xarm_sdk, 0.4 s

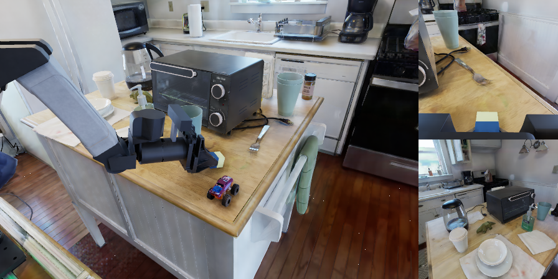R 431 -281 29, 81 -54 -25, -56 -83 -2, 29. Camera 7 -555 423, 70 46 -54, 52 -85 -5
arm.set_servo_cartesian([431.2, -281.1, 29.3, -175.5, -75.7, -38.2])
arm.set_gripper_position(329)

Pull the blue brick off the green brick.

arm.set_servo_cartesian([429.2, -275.1, 26.3, -179.8, -75.4, -33.1])
arm.set_gripper_position(172)
